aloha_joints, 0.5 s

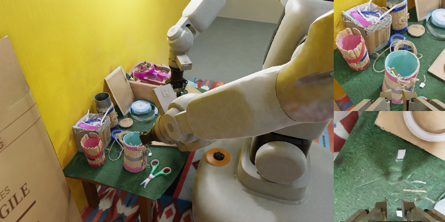R joints 36 50 -105 103 14 -17 -48, 424 -187 63, 4 1 -100, 80 60 3, 18. L joints 70 29 -4 -134 -92 5 1, 384 228 228, 53 -42 -74, -62 -78 0, 15. Camera 136 758 789, 26 -74 -62, -95 -33 0
[1.217, 0.509, -0.072, -2.337, -1.599, 0.086, 0.012, 0.14, 0.636, 0.881, -1.825, 1.790, 0.240, -0.298, -0.832, 0.18]

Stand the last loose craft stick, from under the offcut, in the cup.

[1.217, 0.509, -0.072, -2.337, -1.599, 0.086, 0.012, 0.15, 0.652, 0.853, -1.916, 1.836, 0.112, -0.317, -0.801, 0.22]
